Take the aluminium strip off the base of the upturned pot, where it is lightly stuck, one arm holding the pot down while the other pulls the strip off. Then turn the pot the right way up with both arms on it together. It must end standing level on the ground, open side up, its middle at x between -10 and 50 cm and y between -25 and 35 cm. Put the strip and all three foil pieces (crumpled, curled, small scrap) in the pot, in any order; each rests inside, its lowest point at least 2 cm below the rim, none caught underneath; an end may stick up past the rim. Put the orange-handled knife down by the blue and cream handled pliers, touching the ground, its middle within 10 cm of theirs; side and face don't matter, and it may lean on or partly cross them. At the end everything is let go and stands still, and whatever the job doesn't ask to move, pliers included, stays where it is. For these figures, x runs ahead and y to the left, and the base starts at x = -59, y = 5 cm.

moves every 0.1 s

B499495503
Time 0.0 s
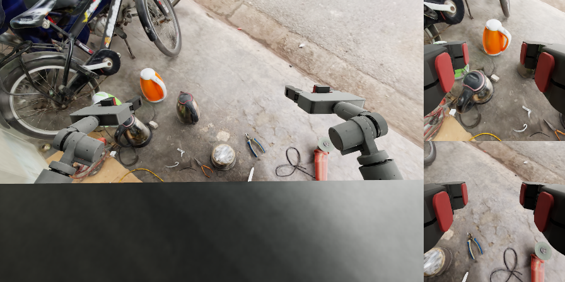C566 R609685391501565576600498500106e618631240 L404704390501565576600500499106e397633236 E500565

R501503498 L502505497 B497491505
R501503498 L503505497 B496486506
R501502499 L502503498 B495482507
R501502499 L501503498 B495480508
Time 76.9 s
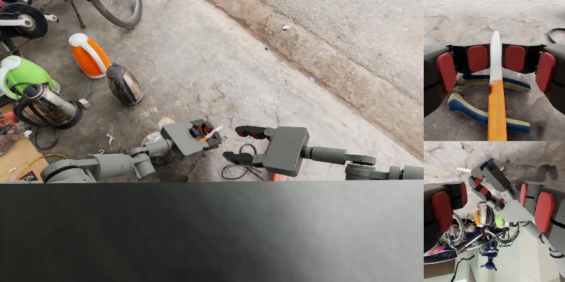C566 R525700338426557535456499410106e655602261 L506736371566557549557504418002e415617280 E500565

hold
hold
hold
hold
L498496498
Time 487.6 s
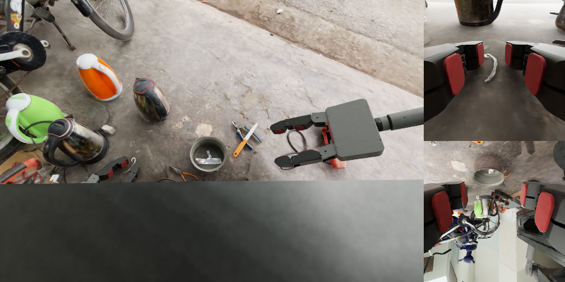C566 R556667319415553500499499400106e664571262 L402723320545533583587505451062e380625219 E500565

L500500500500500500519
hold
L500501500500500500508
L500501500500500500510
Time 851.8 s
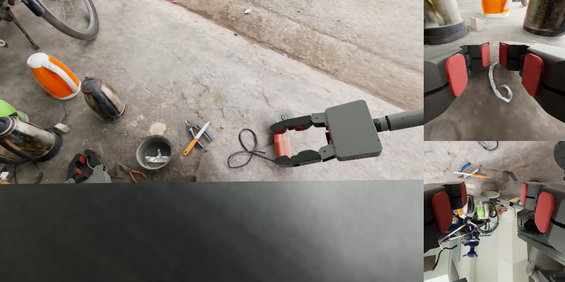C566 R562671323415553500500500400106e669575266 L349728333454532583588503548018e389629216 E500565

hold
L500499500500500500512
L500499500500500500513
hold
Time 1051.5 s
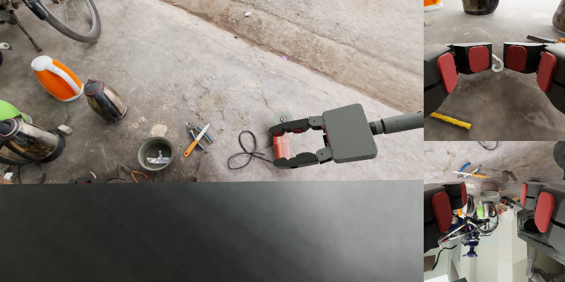C566 R563676322415553499500499400106e669577268 L366733305517541590598505480002e369624220 E500565

hold
hold
hold
hold
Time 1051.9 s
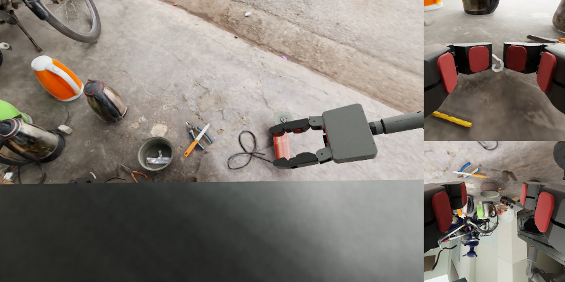C566 R563676322415553499500499400106e669577268 L366733305516541590598505480002e369624219 E500565

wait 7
L501496500
L503493501
L505488501
L504486498
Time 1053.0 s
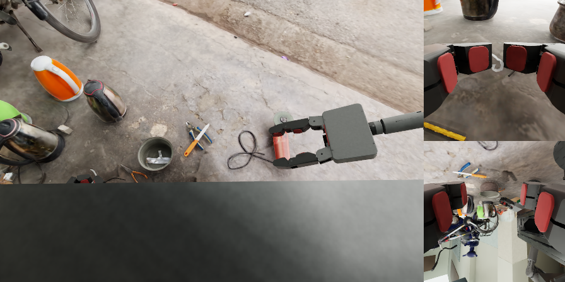C566 R563676322415553499500499400106e669577268 L368729307517539590598504480002e360618215 E500565

L508483498e467472484
L510482500498500500499e472473488
L517481503496501500499
L521481504495501501499
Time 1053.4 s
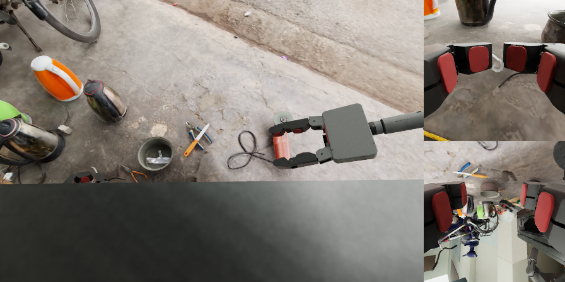C566 R563676322415553499500499400106e669577268 L372722308517542589598504480002e348607210 E500565

L519487503495501501499
L514494501496501501499
L511496502497501501499
L512495502497500501499
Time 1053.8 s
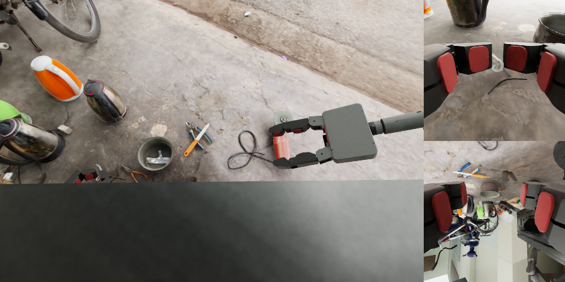C566 R563676322415553499500499400106e669577268 L380717310518547586597504478002e341599210 E500565

L512494503497500501499
L512496502497501501499
L512496503497501500499
L512496504497501500499
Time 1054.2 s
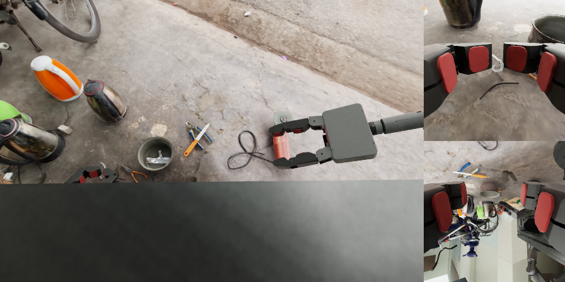C566 R563676322415553499500499400106e669577268 L385715312518551584597504477002e339596211 E500565

L512496503496501501499
L513496503496501501499
L513496503497500501499
L512495503497500501499
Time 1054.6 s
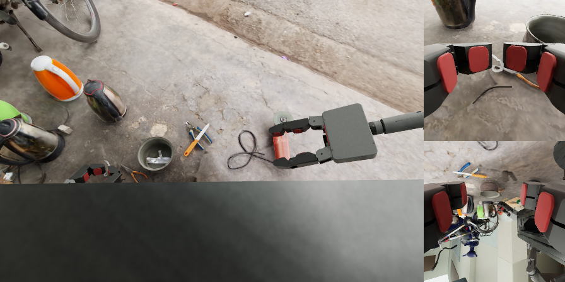C566 R563676322415553499500499400106e669577268 L391713314518555582597504476002e336593213 E500565

L512495504496501501499
L513496504496501501499
L512496503497501500499
L512496503496501500499
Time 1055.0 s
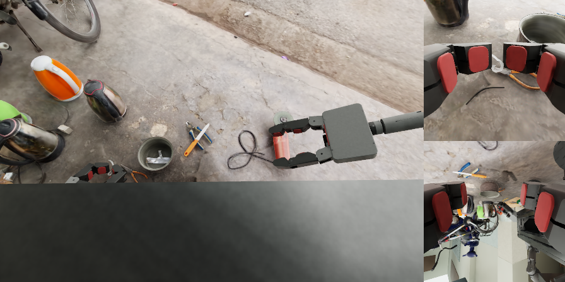C566 R563676322415553499500499400106e669577268 L395712314519560578597504474002e335592215 E500565

L512495504496501501499
L513495504496500501499
L513495504496500501499
L511496504497501501499e496498525
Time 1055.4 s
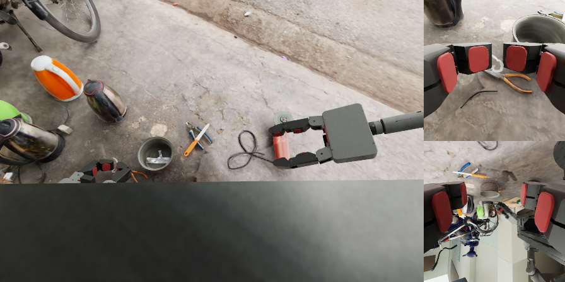C566 R563676322415553499500499400106e669577268 L401709316519564575596503473002e333591222 E500565

L510496505497501501499e494497554
L511495506497501501499
L510493509497501502499
L511493509497501501499
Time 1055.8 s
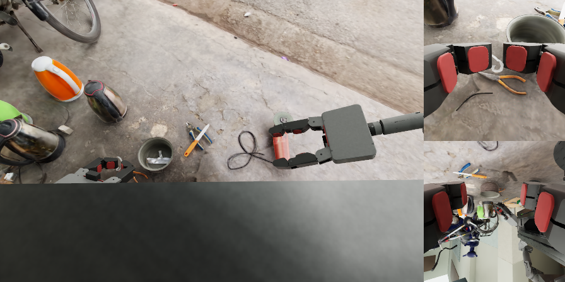C566 R563677322415553500500500400106e669577268 L405709319518568571596504472002e332591238 E500565

L511493506497500501499
L511495504496500501499
L513495505496501501499
R500503500 L513495506496501501499
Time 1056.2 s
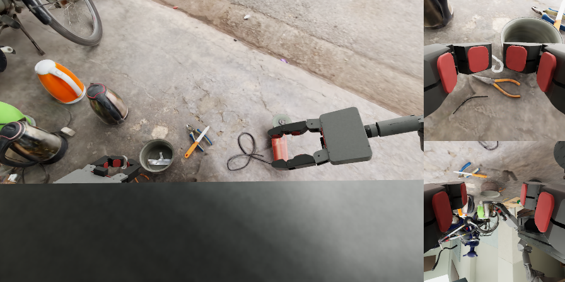C566 R561681321415553500500500400106e665579268 L408712320518572567595504471002e332594241 E500565

R500504500 L514496506496501501499
R500504500 L512496505
R500504500 L511496505497500500499
R500504500 L512497505496501501499
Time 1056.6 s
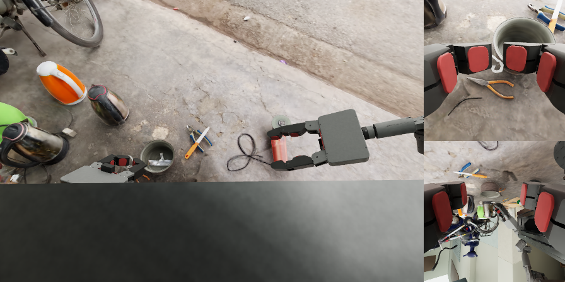C566 R563683321415553501499500400106e665581267 L415713323519576563595503468002e336596247 E500565

R500503500 L514496507497501501499
R500502500 L514496507497501501499
R500502500 L512497505497500501499
L512497506497500501499
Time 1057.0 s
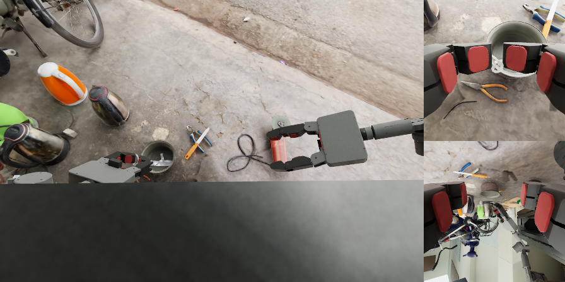C566 R563687324415553501499500400106e664583271 L420715328518578559594503467002e339601254 E500565

R500502500 L512499506497501501499
L513498506497501501499
L514498506497501501499
L513499506497501500499e509514496
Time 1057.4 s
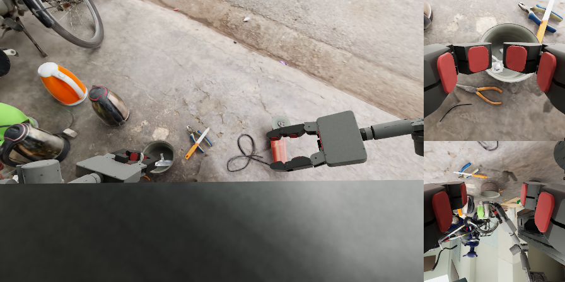C566 R563687324415553501499500400106e664584271 L426714332518581556594503465002e343604258 E500565

L512499506497500500499e511516491
L512501504497500501499
L513501502
L511500504498500501499
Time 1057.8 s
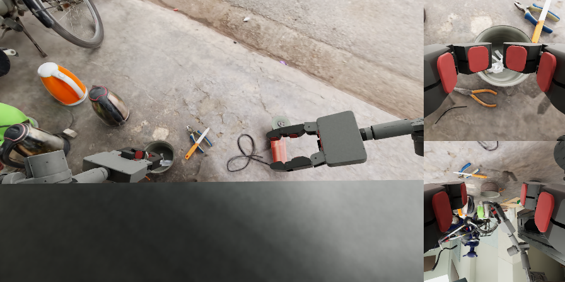C566 R563687324415553501499500400106e664584271 L431715333518583553594502465002e347609257 E500565

L511499505e513515494
L509500504498501500499e510512495
L508501502
L508501502e506502512
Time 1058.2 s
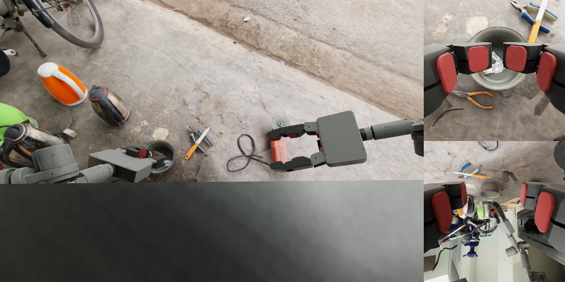C566 R563687324415553501499500400106e664584271 L434716334518584551593502464002e351611259 E500565

L507500503498500501499e507503510
L506500503
L506500502
L505500502
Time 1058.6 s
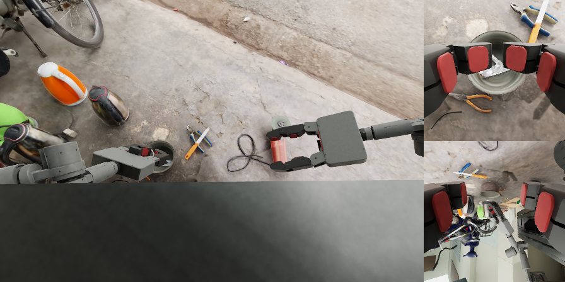C566 R563687324415553501499500400106e664583271 L436716336516584551594503465002e354612262 E500565

Re490493506 L504500502498501500499e507489495
Re490493506 L504500502e507490493
Re487493505 L504498502e509486492
L503499500
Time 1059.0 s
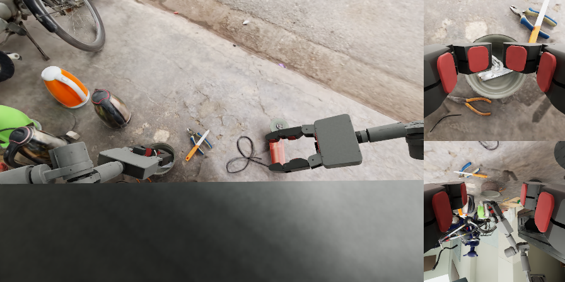C566 R564690318415553501498499400106e662585265 L439719331516585551593503464002e358613254 E500565

R499503499 L504499500498501500499
R501507500 L504500501e507510489
R501507500 L504500501e509503485
R500505500 L503501500
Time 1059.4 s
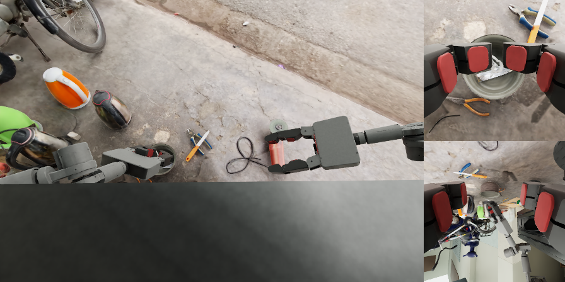C566 R565697320416554500500499400106e662590269 L440725332516585550594503465002e362619250 E500565

R499502500 L504499501
R500503500 L504500501e510511485
R500503500 L504500501498500500499e513504481
R501503500 L504501499
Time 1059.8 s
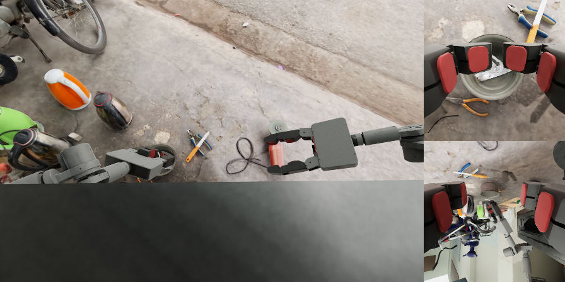C566 R564697321415553501499499400106e659590271 L442727334516586549593503465002e364620250 E500565

L503499501
R500502500
R500503501 Le502504494
R501503501 Le502503495
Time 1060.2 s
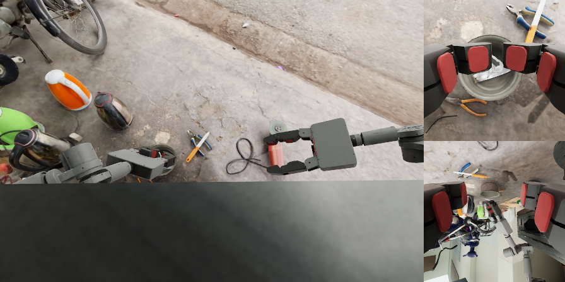C566 R560699320415553501499499400106e655591270 L439728334516586549593503465002e362621249 E500565

Le502503495
Le502503495
Le502503495
Le502503495
L499505500500500500499
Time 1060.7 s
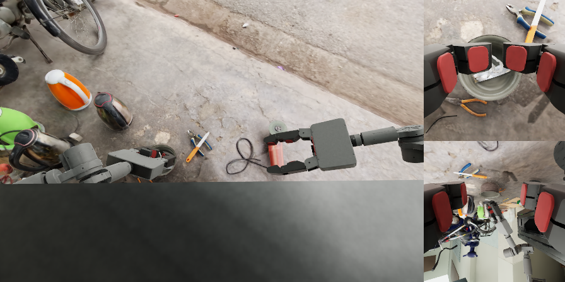C566 R561699321415553501499500400106e654592270 L439728334516586549593503464002e362621249 E500565

L499511500
L499512500
L500511500e506504491
L500511499e506505490
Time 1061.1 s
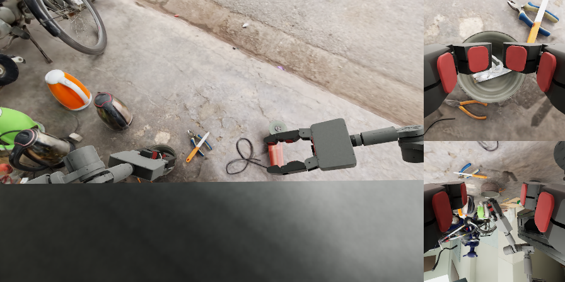C566 R561699321415553501499500400106e654592270 L438733334516586549593503464002e363622248 E500565

L500510499
L500509500
L500507500
L500507500
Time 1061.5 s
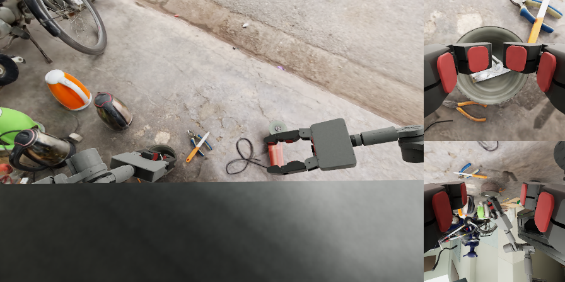C566 R561699321415553501499500400106e654592270 L438737334516586549593503464002e364623246 E500565

L500506500
L500506500
L500505500
L500504500
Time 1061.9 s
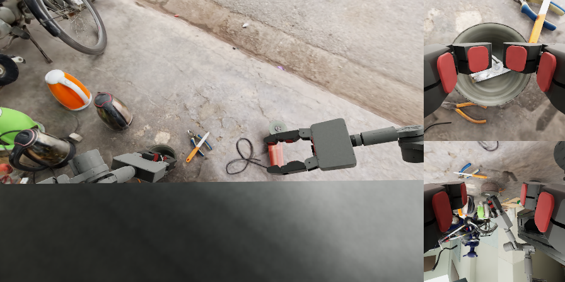C566 R561699321415553501499500400106e654592270 L438739334516586549593504464002e365624246 E500565

L500504500
L500504500
L500503500
L500502500
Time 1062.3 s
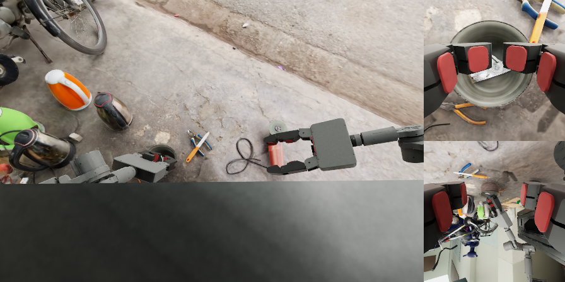C566 R561699321415553501499500400106e654592270 L438741334516586549593504464002e366624246 E500565

L500503500
L500503500
L500503500
L500503500
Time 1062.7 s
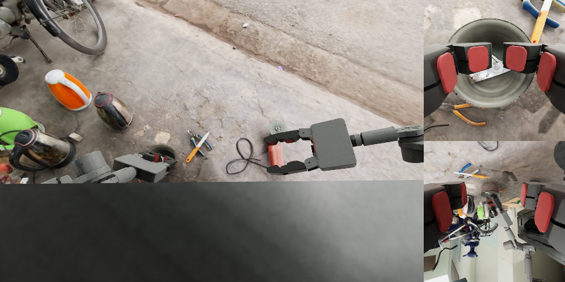C566 R561699321415553501499500400106e654592270 L438742334516586549593503464002e366624246 E500565

L500503500
L500503500
L500503500
L500503500
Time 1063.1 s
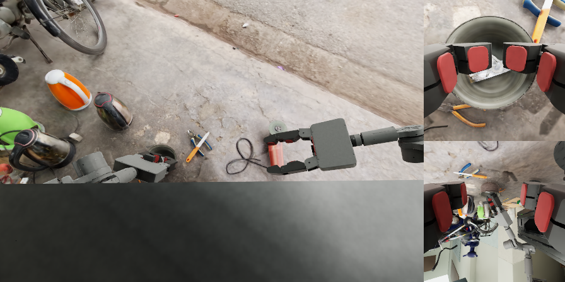C566 R561699321415553501499500400106e654592270 L438744334516586549593504464002e367624246 E500565

hold
hold
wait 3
L500500500500500500514
L500500500500500500514
